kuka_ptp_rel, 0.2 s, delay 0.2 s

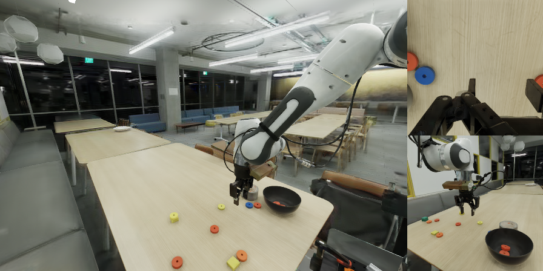R joints 4 6 -2 -139 3 147 0, 495 26 113, 1 3 -100, 1 100 3, 60. Camera 168 558 547, 70 -68 -24, -70 -72 -1

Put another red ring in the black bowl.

PTP_REL {A1 2.83, A2 5.61, A3 0.17, A4 3.79, A5 -0.31, A6 1.78, A7 3.51}
GRIP(60.2)
